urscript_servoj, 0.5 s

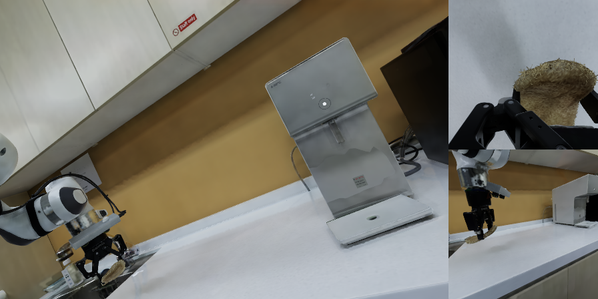R joints 54 25 -15 -100 4 131 -27, 527 435 104, 11 2 -99, -90 42 -9, 65. Camera 43 -295 283, 93 37 3, 34 -83 -44
servoj([0.9393, 0.4429, -0.2631, -1.7453, 0.0677, 2.2836, -0.4719])
rq_move(59)

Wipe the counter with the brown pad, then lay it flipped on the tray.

servoj([0.9335, 0.3546, -0.3116, -1.8237, -0.0848, 2.1726, -0.5374])
rq_move(179)
